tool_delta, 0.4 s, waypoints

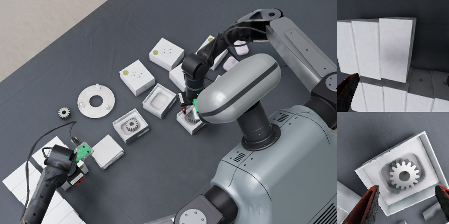R 91 1317 630, 4 99 -16, -98 0 -19, 57. L -314 1245 391, -18 97 18, 68 25 -68, 91. Camera 1390, 0 90 43, 100 0 0

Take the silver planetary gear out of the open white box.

R496499535500500501498 L500500500500500500499
